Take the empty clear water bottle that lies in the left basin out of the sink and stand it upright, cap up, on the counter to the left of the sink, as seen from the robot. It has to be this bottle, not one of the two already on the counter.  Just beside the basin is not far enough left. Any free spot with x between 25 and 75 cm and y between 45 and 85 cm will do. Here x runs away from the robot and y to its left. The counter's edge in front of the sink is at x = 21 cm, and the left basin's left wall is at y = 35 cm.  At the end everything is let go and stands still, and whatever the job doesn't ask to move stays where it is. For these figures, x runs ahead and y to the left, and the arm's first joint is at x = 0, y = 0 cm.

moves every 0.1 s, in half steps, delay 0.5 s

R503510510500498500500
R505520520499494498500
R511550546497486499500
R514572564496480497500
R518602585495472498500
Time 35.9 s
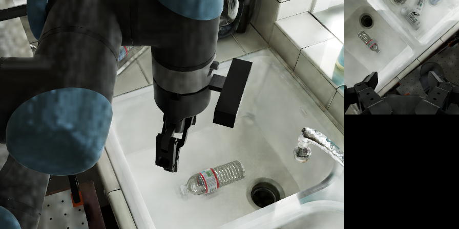C552 R501628335500600500468500405085

R519614593495470498500
R521626597495468498500
R520626595495468498500
R520630590493468499500
R519630589493468499500
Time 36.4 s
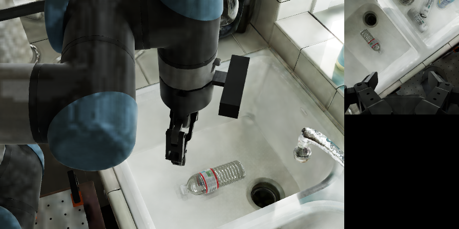C552 R503636343502600499477499403085

R517636583493468499500
R515636580493466499500
R516642573491466500500
R516642568491466500500
R514646560491468500500
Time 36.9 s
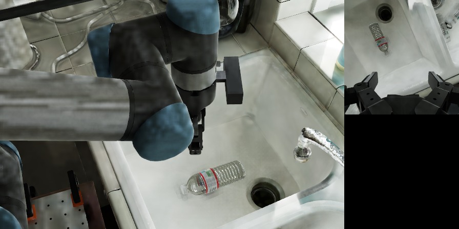C552 R509663365505600495501495400085

R515646557493470499500
R514650547494478501500
R513652540496484500500
R509646527498492501500
R508638521
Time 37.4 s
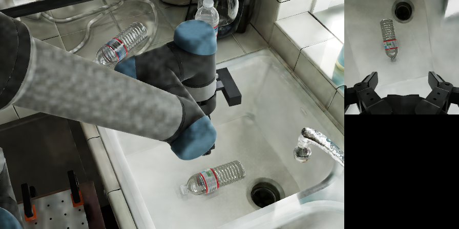C552 R514694382508599491527490404085

R504614509
R503596505
R500562500
R499542498
R496518497
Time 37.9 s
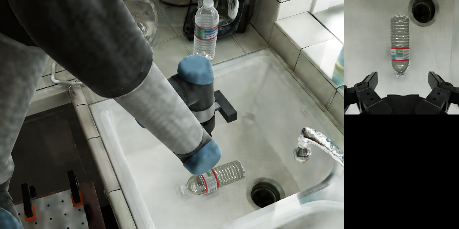C552 R518727392510599490540486409085

R496510497
R497504499
R497504499
hold
hold
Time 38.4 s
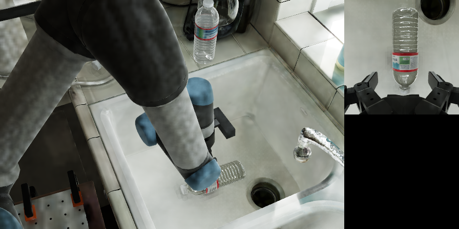C552 R519743393510599490540487409085

hold
R498510496
R501518493
R504540489
R505554487498498501500
R506564486
R507562488
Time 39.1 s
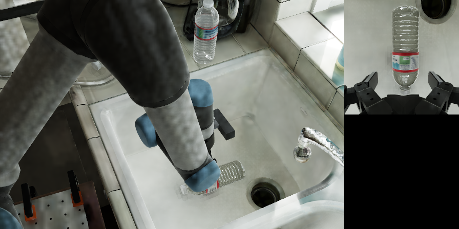C552 R519744393510599490540486409085

R506552490
R505542493
R504526496
R504518498
R502508499500502500460
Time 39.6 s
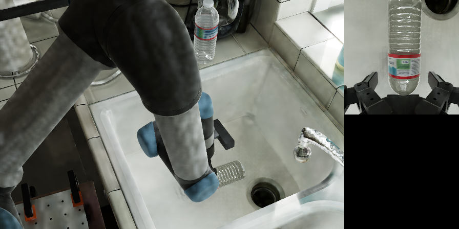C552 R519754390510599489541486410085

R502504499500502500460
R502500499500500500460
R502500499500500500460
R502500499500500500460
R502500499500500500460
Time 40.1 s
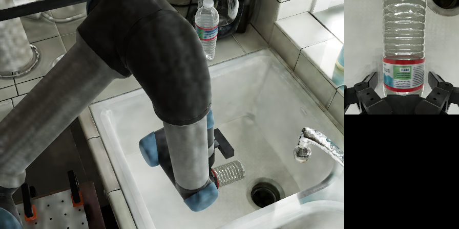C552 R520762389510599489541486410084

R500500500500500500460
hold
hold
hold
hold
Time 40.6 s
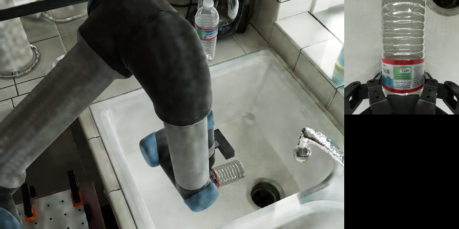C552 R520762389509599489541486410055

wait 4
R500486500
R499472503
R499434503
R497406504502502499490
R496372506512514496490
R495362509522524496490
R496360511536542496490
